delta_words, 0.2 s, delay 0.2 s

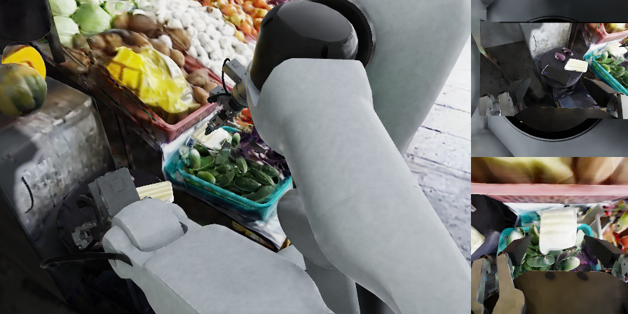R -65 703 948, -46 82 33, 59 1 81, 98. L -240 548 457, -46 61 64, 82 2 57, 98. Camera 687, 0 66 75, 100 0 0

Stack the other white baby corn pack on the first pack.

R right 1 down 2 away 6 tipaway 1 cw 2 open 1 L right 0 tipaway 0 open 1
